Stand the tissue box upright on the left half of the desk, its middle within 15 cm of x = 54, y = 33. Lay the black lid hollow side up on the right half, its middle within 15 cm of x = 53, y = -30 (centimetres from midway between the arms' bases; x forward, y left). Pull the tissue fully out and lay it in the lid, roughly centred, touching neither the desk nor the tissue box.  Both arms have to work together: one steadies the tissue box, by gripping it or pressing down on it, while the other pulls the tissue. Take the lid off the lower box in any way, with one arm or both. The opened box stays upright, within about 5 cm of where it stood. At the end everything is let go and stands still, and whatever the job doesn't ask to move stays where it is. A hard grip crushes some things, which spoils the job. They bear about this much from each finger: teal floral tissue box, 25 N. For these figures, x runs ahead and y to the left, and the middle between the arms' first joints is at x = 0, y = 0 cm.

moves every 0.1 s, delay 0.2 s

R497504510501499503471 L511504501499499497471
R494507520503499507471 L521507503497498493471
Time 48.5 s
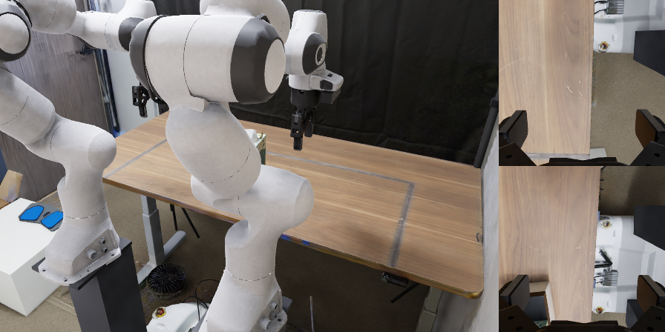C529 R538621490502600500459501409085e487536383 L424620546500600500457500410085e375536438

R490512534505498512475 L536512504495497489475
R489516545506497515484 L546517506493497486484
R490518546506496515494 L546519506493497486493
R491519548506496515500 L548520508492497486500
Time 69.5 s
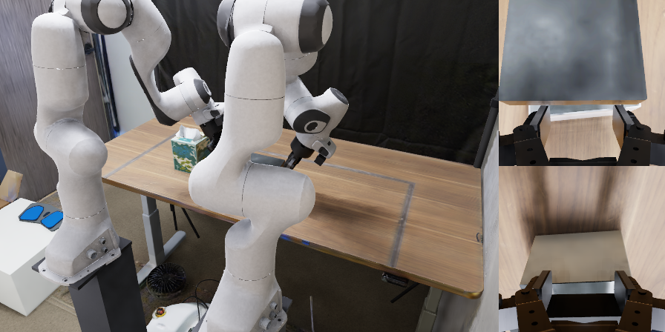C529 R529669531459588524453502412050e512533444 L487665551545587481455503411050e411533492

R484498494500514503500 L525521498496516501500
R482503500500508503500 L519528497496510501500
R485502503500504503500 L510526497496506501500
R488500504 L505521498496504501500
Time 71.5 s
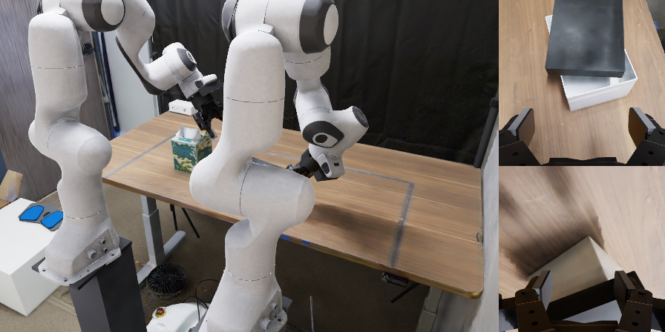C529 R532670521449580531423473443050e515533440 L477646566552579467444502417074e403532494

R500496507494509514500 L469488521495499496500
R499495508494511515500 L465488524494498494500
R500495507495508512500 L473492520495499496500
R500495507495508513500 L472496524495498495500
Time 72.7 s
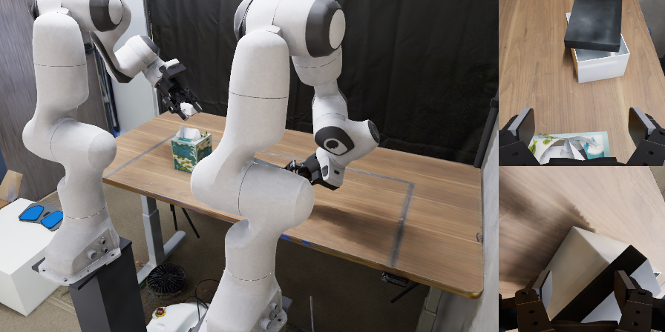C529 R532671523436569536423443473050e520536446 L449636584566566465452502412074e397535502

R500494508495509514500 L471510529494498494500
R500493508494510516500 L468512532494498493500
R500493508494511516500 L472523528495499495500
R501494508495510515500 L479532522496499496500
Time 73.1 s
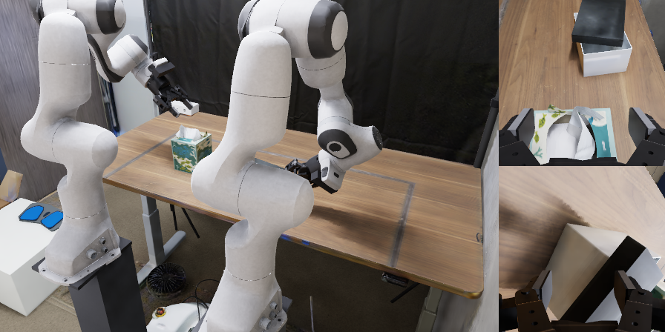C529 R532671524434565538426435482050e522537448 L441636590570562465455501411074e397537508

R501494507495509514500 L488535515496500498500
R501493507496508513500 L494533510496501498500
R501493507497506511500 L497526508497501498500
R501492507497506511500 L497521508497501498500
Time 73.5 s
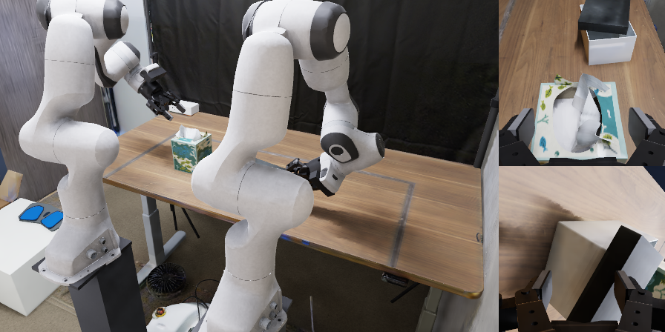C529 R532672524432560541432427493050e523538449 L435643595573559465457501410074e396541515

R501492507497507512500 L497518507
R501492507497507512500 L496516506
R501492506498507512500 L497516505
R501493506498506512500 L497515505
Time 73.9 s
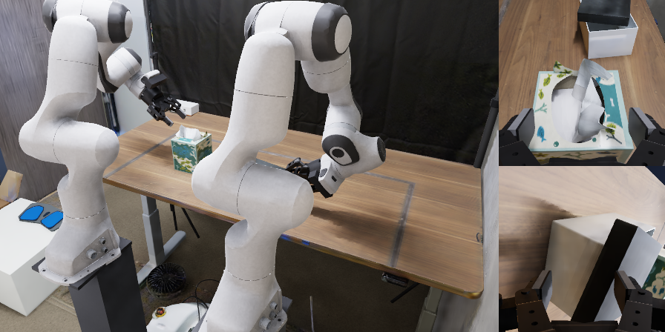C529 R532672525431557544437422502050e525539450 L434649595573559464456500410074e397544519

R501492507496509515500 L498513505
R501493508494513518500 L498510505
R501493509493515520500 L498508505
R501493508493515521500 L499507505
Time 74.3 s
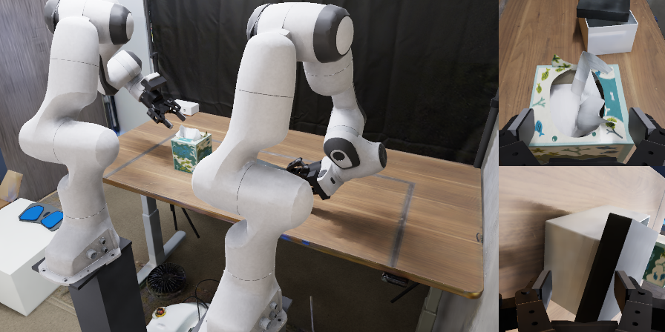C529 R532672526430553547444418510050e526540451 L434651595573558464456500410074e397545520

R501493507494512518500 L499506505
R500492506496509515500 L499507505
R500491505498506511500 L499506504
R500490504500503508500 L499505502
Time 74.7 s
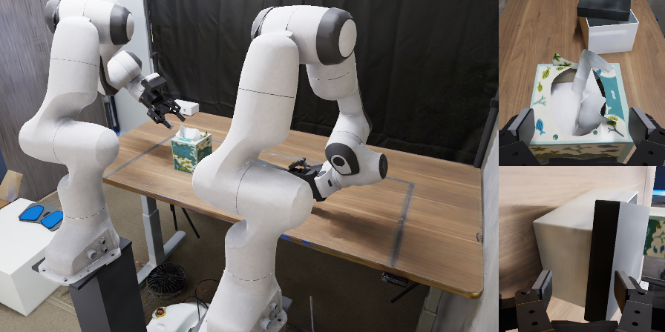C529 R532673527430547554459412524050e528541453 L434651596573558464456500410074e397546521

R499489504501501507500 L500502501
R499489503502501506500
R499489503502500505500 L501498500
R501492503501500504500 L501497499
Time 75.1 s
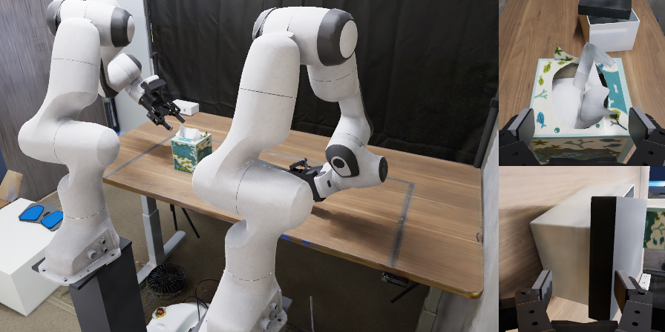C529 R532672527430545555464411527050e528542453 L433653597573557463456499410074e397547523

R501494503 L500498499
R500497503 L500499498
L500499498
L500499498
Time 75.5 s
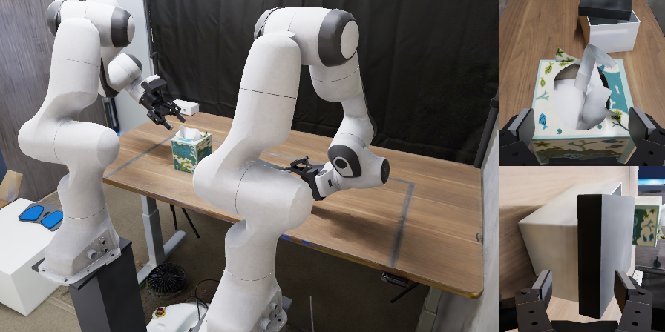C529 R533670528429542557468409526050e529542453 L434653597573557463455499411074e397548523

R498502499 L500499498
R499502499 L500499498
R500502498 L500499498
R500501498 L500499498
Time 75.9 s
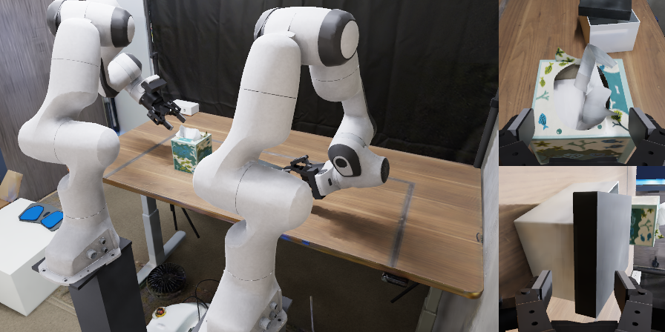C529 R532670528428541556468409526050e529542453 L434653597573557463455499411074e397548523

R501501499 L500499498
L500499498
L500499498
L500499498
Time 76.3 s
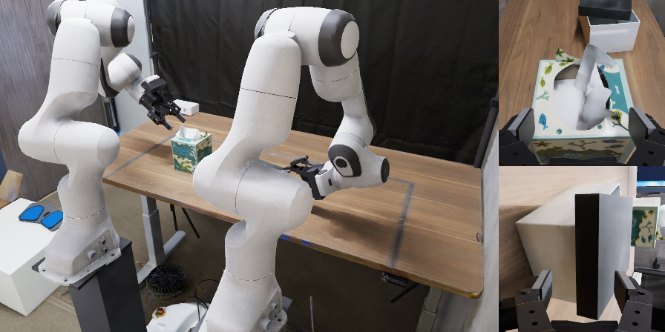C529 R532670528428542556468409526050e529542453 L434653597573557463455499411074e397548523

L500500498
hold
hold
hold
hold
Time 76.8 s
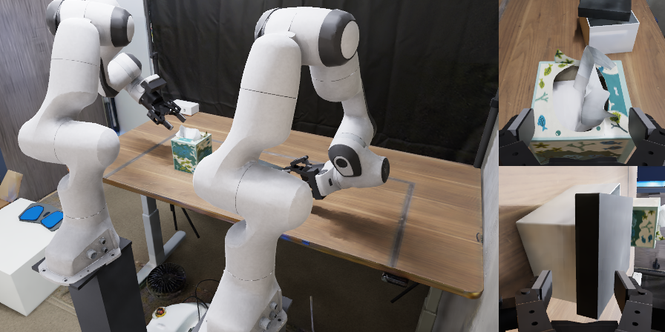C529 R532670528428542556468409526050e529542453 L434652597574557463455499410074e397547523

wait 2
R494503504501498500500
R487506509501496500500
R484507511501496499500
R483507512501496499500
R485505512501497499500
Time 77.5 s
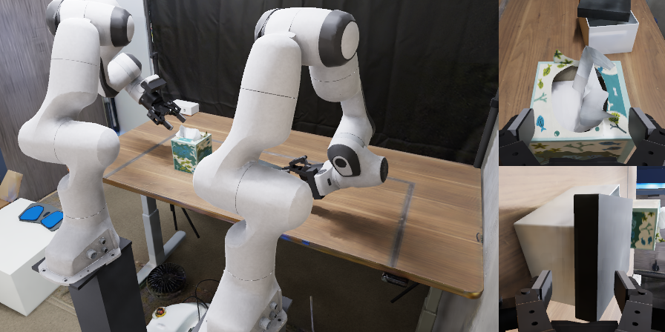C529 R531670529427541555468409525050e529542454 L434652596574557463455499410074e397547523

R487504512
R492503509
R496503507
R499503505501502498460
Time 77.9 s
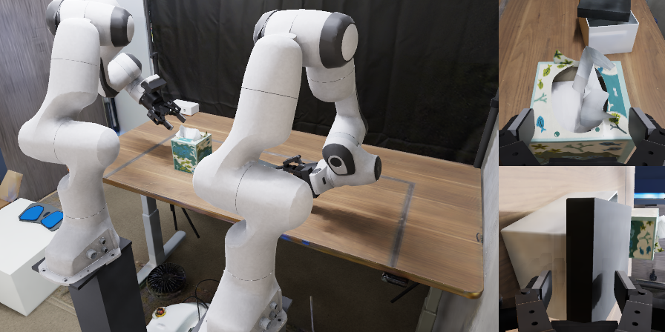C529 R526671532424540551467409524050e529543455 L434652596574557463455499410074e397547523

R500503505500502498460
R500503505500502498460
R500503504501502498463
R500503503500502498470
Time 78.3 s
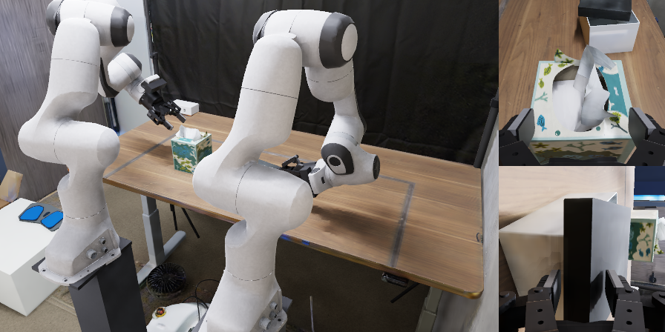C529 R525671532424540551467408523033e529544456 L434653597573557463456499410074e397547523

R500504502500501498471
R501504500500501498471
R501504498
R502503497
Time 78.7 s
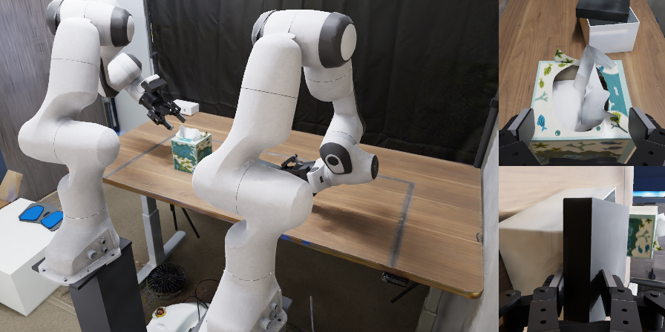C529 R525671534425540552467408523028e528544456 L434653597573557463456499410074e397547523

R502503497
R502502497
R502492497
R502482497
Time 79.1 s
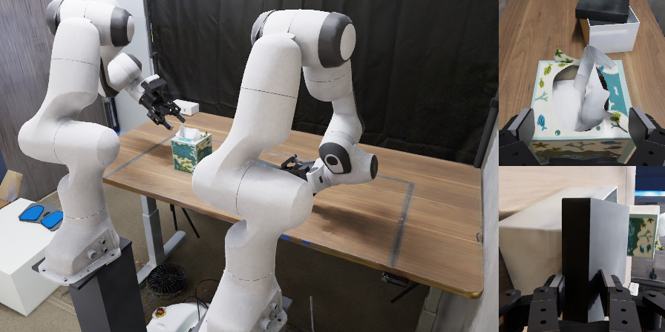C529 R525671534425541553467409523026e528543456 L434653597573557463456499410074e397547523

R503466496
R503451495
R504433492
R505421489498500500477
R504417485498500500480
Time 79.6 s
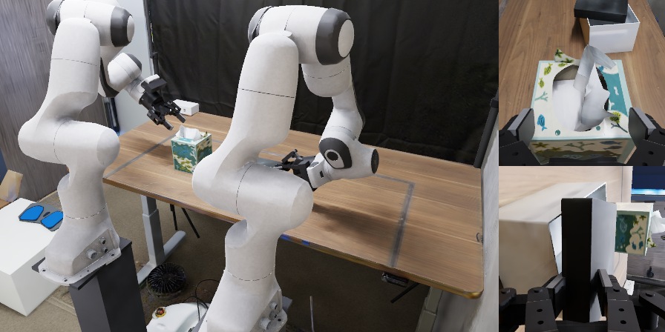C529 R526665535426541554466409522021e526540452 L434653597573557463456499410074e397547523

R503418482497499501485
R500434481497499501490
R497447482498498502500
R494466483498498503500
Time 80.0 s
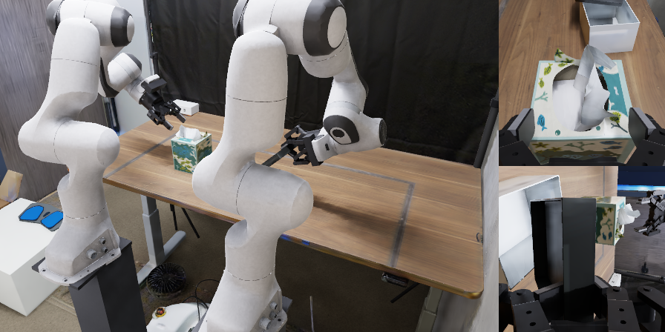C529 R529643536428542555464409522002e518533438 L434653597573557463456499410074e397547523

R492479485498498504500
R492487486498497504500
R492490487498497504500
R493489488498497504500
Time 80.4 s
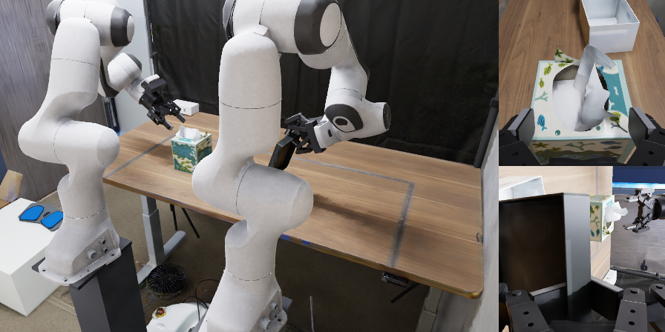C529 R530635534429543555464410523000e515530431 L434653597573557463456499410074e397547523

R494489489499497504500
R495488491499498503500
R497490493
R498493495
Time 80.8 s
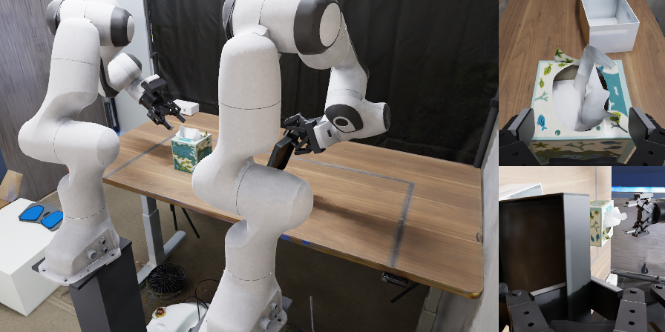C529 R528635533427543553465410524000e514530430 L434653597573557463456499410074e397547523

R499496497
hold
hold
R500502502
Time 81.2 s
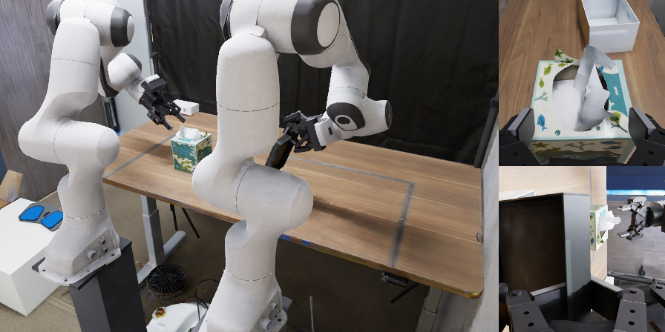C529 R528632531426542553466409524000e513529428 L434653597573557463456499410074e397547523

R500502502
R500502502
R500502502
R500502502
R500502502
R500502502
R500502502
R501502502
R501502502
R502502502
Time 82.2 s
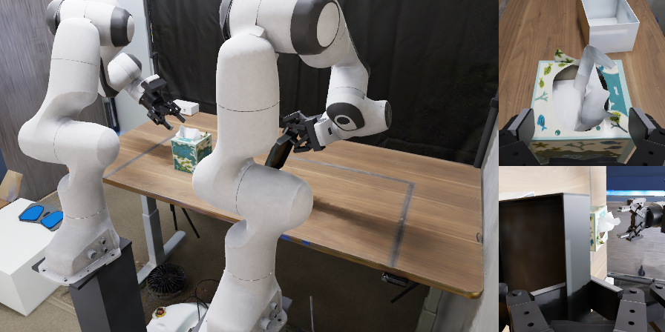C529 R527632531426542553466409524000e513529428 L434653597573557463456499410074e397547523

R502501502
R502501502
R502500502
R502500502
R514499500501503499500
R525498497501505497500
R538497494501508496500
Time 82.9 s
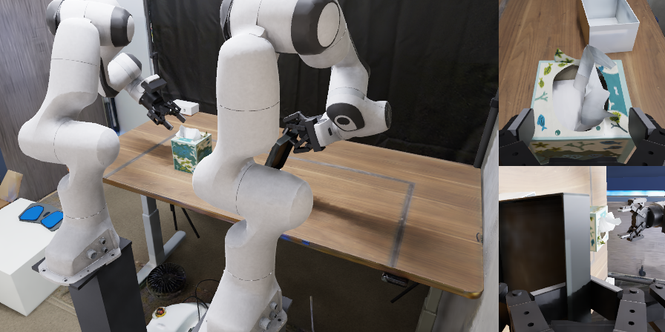C529 R528632531426542553466409524000e514529428 L434653597573557463456499410074e397547523

R547497492501510495500
R549497489501511494500
R549500488501509492500
R548503487502507491500
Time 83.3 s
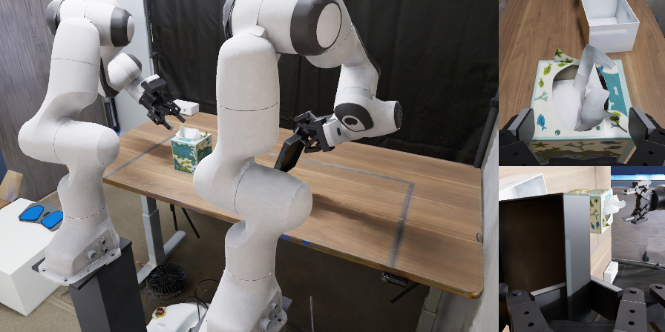C529 R538632530432543559466410527000e514529427 L434653597573557463456499410074e397547523

R547505487503506490500
R547511488503504489500
R546517488504502488500
R546522489504500488500
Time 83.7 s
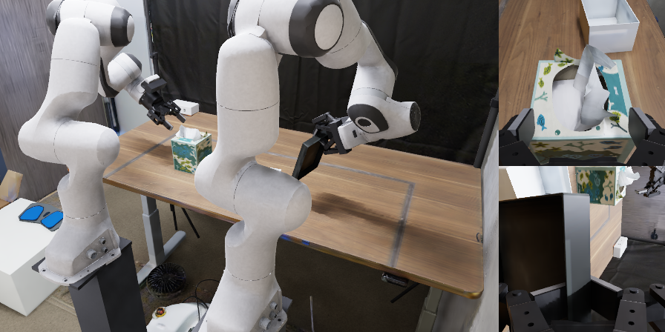C529 R553632528441547566461412528000e516530427 L434653597573557463456499410074e397547523

R546525490504499487500
R546528491504498486500
R541525492504498487500
R535522494504497489500
